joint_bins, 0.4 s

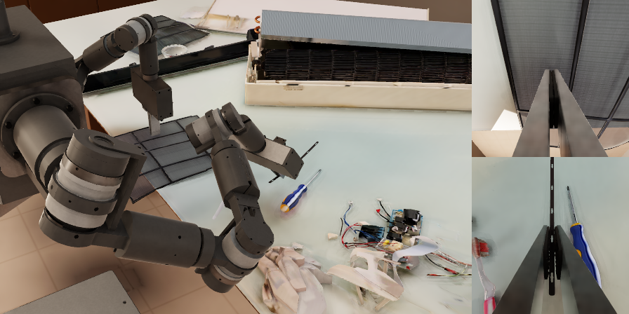R joints 151 -79 19 92 31 -78 -128, 524 -155 62, 58 22 -79, 36 -93 0, 4. L joints -122 -94 138 -103 -26 126 -60, 378 228 20, 0 0 -100, 0 -100 0, 0. Camera -180 -1076 898, 44 70 -57, 85 -53 0

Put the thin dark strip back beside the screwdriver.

126 128 126 127 124 130 129 3 128 128 128 128 128 128 128 0
